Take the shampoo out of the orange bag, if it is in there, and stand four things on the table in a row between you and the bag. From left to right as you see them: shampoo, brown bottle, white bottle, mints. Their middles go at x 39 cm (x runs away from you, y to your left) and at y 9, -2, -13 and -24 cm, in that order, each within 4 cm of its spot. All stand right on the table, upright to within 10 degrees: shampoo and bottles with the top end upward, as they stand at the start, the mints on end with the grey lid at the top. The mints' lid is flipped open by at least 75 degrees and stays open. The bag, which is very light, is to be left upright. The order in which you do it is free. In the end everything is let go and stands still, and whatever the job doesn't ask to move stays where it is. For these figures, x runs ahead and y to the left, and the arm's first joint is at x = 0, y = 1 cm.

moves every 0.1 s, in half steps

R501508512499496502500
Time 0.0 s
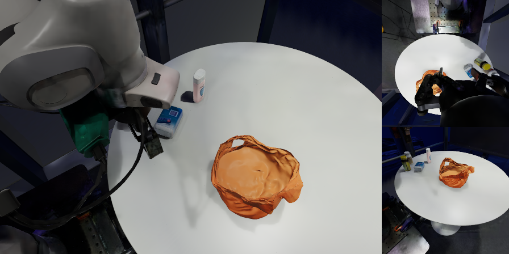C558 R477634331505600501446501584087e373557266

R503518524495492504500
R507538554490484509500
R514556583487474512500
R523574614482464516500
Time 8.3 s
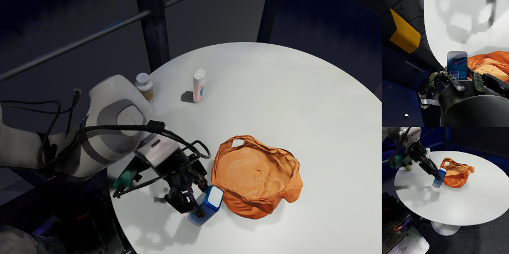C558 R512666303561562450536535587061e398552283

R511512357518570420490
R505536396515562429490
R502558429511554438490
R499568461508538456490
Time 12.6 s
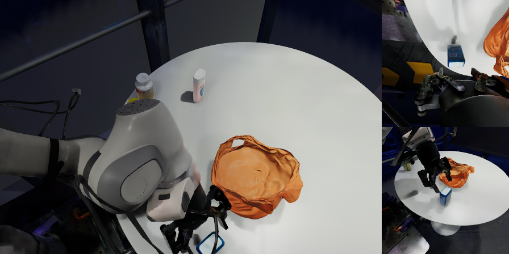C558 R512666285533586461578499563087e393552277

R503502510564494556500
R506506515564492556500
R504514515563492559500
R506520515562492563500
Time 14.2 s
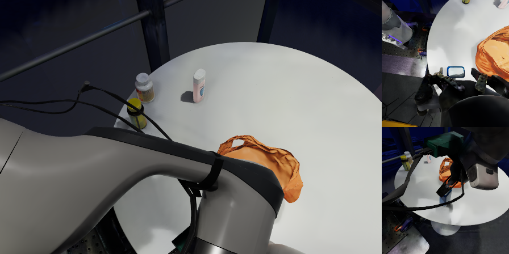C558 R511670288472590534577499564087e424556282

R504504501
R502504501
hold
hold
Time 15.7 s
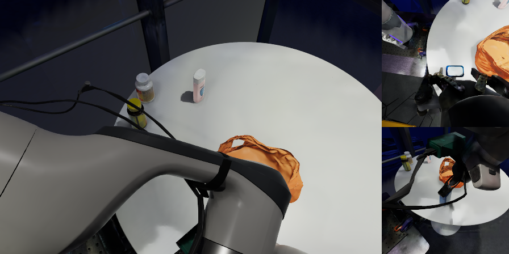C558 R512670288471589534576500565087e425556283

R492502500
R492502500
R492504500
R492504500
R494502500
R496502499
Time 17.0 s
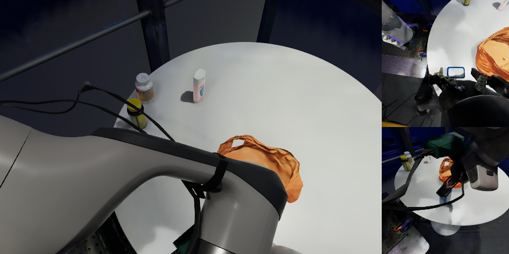C558 R510670288471589535576500564087e424556282

R501502498
hold
hold
hold
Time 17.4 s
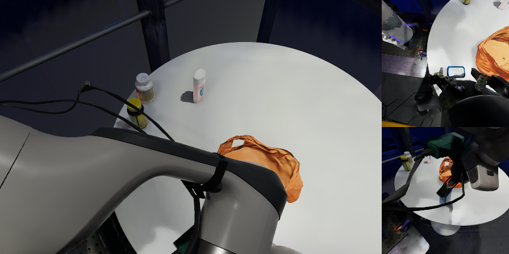C558 R511670288471589535576500564087e424556282

hold
R500500500500500500467
R500500500500500500467
R500500500500500500471
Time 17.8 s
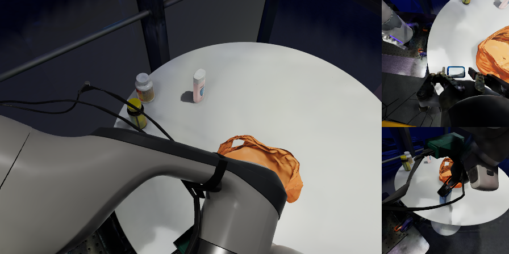C558 R511670288471589534577500564069e424556282

R500500500500500500480
R500500500500500500490
hold
hold
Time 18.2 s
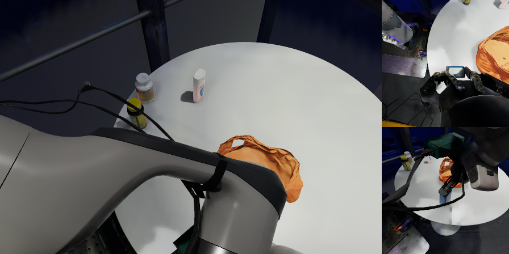C558 R511670288471589534577500564054e424556282

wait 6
R500502500
R500506500
R500506500
R500508500
R500506500
R500506500
R500506500
R500506500
R500506500
R500506500
R500506500
R500506500
R500506500
R500506500
R500506500
R500506500
R500506500
R500504500500498500486
R500502500500498500485
R500502500501498502487
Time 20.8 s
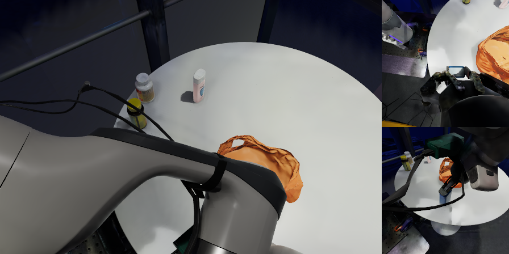C558 R511670288471589534577500564052e424556282

R500502500501498502488
R500502500501498502488
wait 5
R500502500500500500490
R500502500498500499490
R500502500495500497490
R500502500492500494490
R500502500489500491490
R499502498487500489490
R499502498483502486490
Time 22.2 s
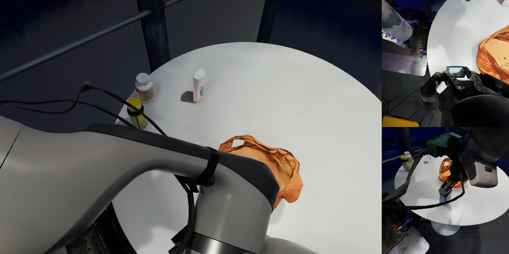C558 R511670288473591531576500565052e422555282

R499502498483502484490
R499502498480502481490
R498502499477504479490
R498502499475504478490
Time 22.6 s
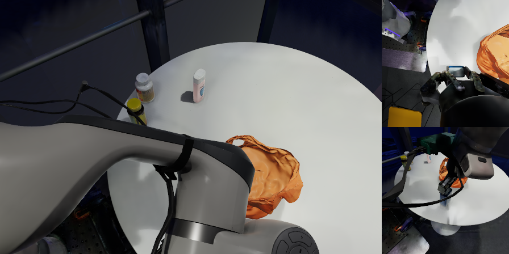C558 R511670288480596522575501566052e417554280

R498502499474504476490
R496502499472504475490
R496502499471504473490
R494502500471504471490
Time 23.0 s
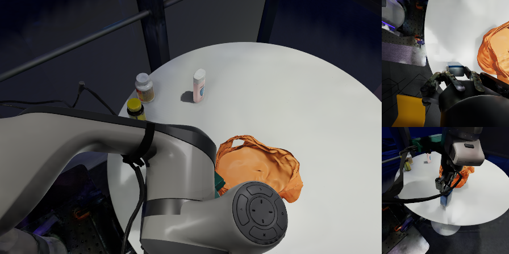C558 R512670288492599507575501566052e409553277

R491502498471504471490
R491502498471504473490
R491502498473504472490
R491502498474504474490
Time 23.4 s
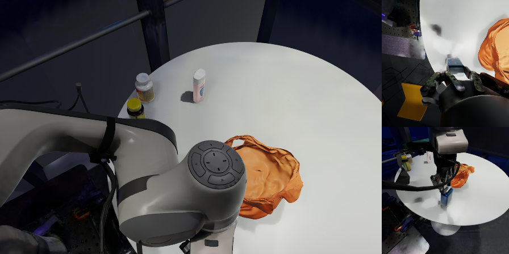C558 R512670288506599491575501566052e403552275

R489502497476504474490
R488502495476506476490
R488502495476506476490
R490502495476506476490
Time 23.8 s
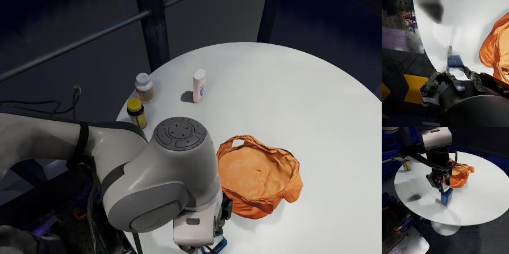C558 R512670288519596477575501566052e399552275

R490502495477506478490
R490502495479506477490
R490504493479506477490
R491504492479506477490
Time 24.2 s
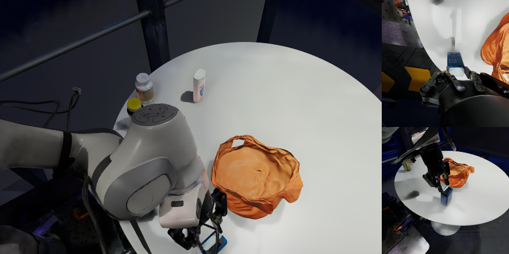C558 R512669288529589465575501566052e397552277

R491504492479504477490
R493504492479504477490
R493504492479506477490
R493504490477506478490
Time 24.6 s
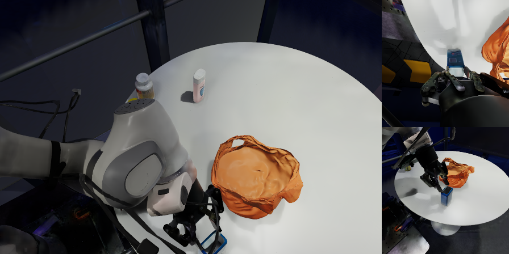C558 R512669289540580456574500567052e396552279

R493504490475508478490
R494504487474508476490
R497504484472508475490
R499504482472508475490
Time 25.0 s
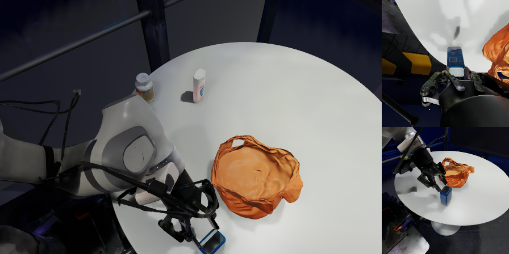C558 R511669290549569446574500568052e397552281

R501504481469508473490
R501504481469508473490
R501504481469508473490
R501504481472508475490
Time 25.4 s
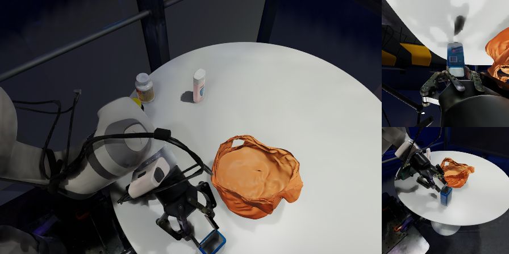C558 R511669289557553437574500567052e401552285

R499504484472508477490
R500504485475508478490
R501504487477508479490
R503504489480506483490
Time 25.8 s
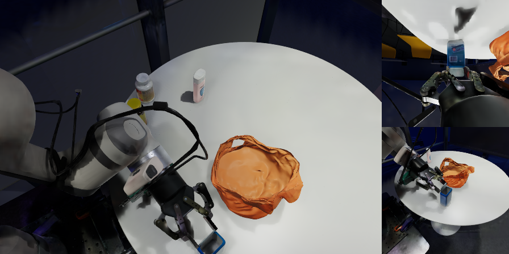C558 R510669289561539431575500567052e406553289

R505504488483506484490
R505504490486506487490
R505504490488506489490
R506504492491506492490
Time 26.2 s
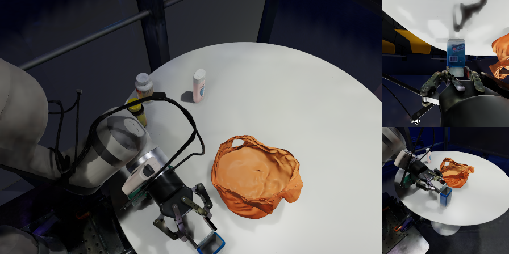C558 R510669288563531429575500566052e410553292

R506504492492506494490
R506504492494506495490
R506506492497506497490
R504506493
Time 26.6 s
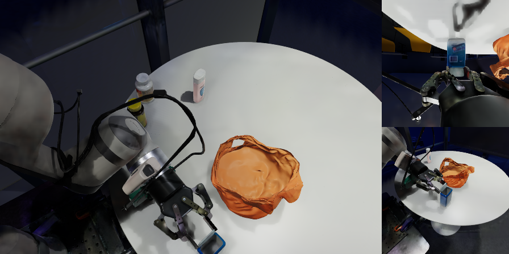C558 R510669288563529428575500566052e412554293

R504506493
R504506493
R504506493
R504506493
R504506493
R504506493
R504506493
R504506493
R504506493
R504506493
R505504494499504498520
R503504495499504498520
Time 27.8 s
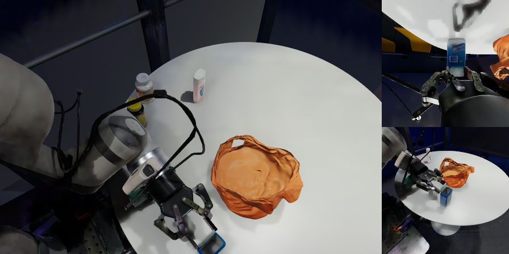C558 R510670288563529428575501566056e412554293

R497494503499504498520
R493474510501504498511
R496454516520504511500
R497440518536504525500
